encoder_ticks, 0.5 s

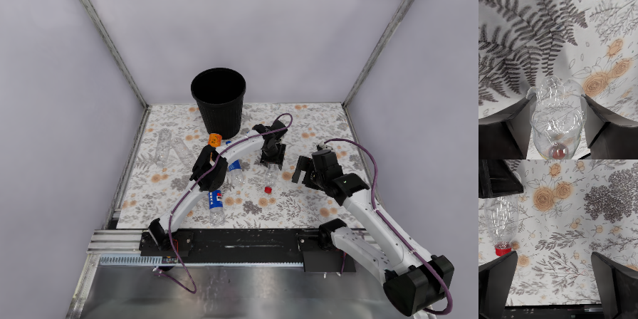R joints 20 49 37 -41 9 33, 214 -234 130, 62 5 -78, -20 -96 -22, 88. L joints -49 150 134 -55 11 -34, 328 -141 26, 8 -37 -92, -31 -89 33, 51. Camera -123 11 855, 51 1 -86, 0 -100 -1
2280,2607,2474,1583,2151,2427,88,1493,3751,3577,1421,2171,1664,51

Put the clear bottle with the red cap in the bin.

2280,2607,2474,1583,2151,2427,88,1495,3729,3663,1318,2152,1683,29
